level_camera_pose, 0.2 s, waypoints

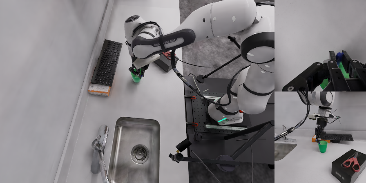R 27 766 496, 14 96 -24, -86 0 -52, 14. Camera 1030, 0 89 45, 100 0 0
R507692374514596476414500448014

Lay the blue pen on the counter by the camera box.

R506691374514596476414500448000
